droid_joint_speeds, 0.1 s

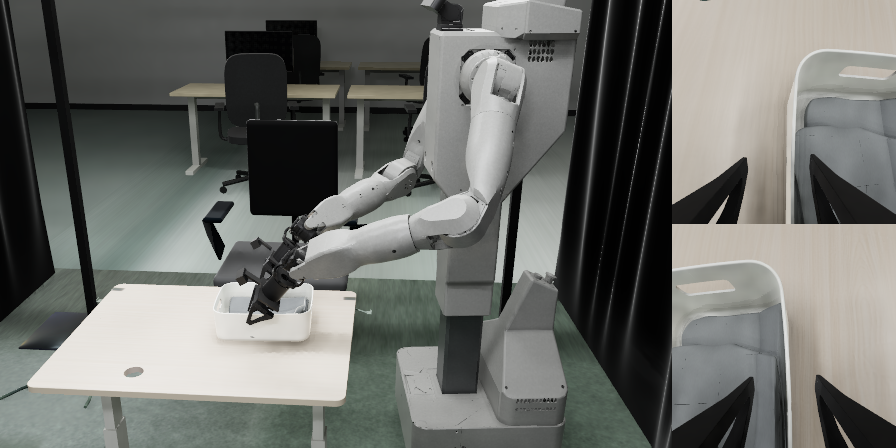R joints -26 4 47 59 -59 -22 -47, 653 156 94, 62 9 -78, -6 -99 -16, 49. L joints 21 46 -41 -74 69 30 -10, 667 367 99, 62 -14 -77, -4 -99 14, 50. Torso joints -275. Base. Camera 489 1932 930, -3 -94 -34, -100 3 0

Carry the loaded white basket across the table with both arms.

[-0.01, 0.03, 0.01, -0.11, 0.01, 0.05, 0.06, 0.44, 0.00, -0.04, -0.03, 0.07, -0.03, -0.04, 0.05, 0.45, 0.000, 0.000, 0.000, 0.00]
